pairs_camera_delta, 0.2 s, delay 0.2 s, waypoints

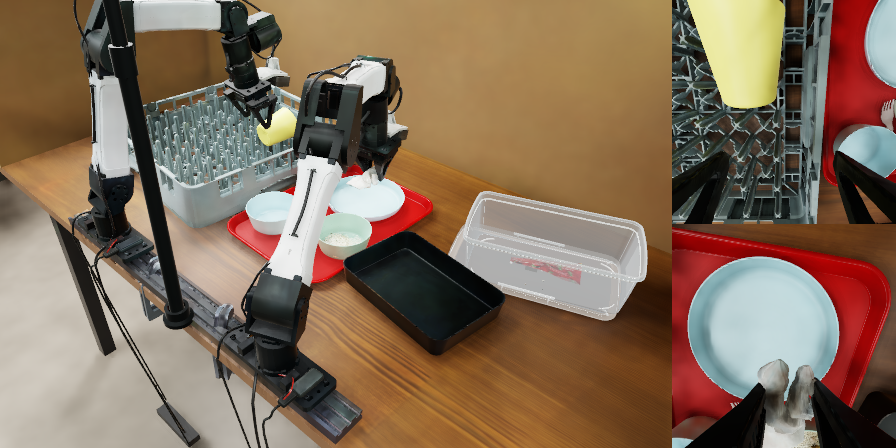R 86 -113 1207, 6 73 68, 81 37 -46, 34. L -184 -246 1255, 14 73 67, 65 44 -62, 80. Camera 711, 0 -82 -58

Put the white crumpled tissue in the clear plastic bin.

R: position x=+39 y=-26 z=-58 rotation rx=+2.8 ry=+0.3 rz=-1.5 grip=-5 | L: position x=+8 y=+29 z=-29 rotation rx=+3.0 ry=-0.2 rz=-1.5 grip=-8
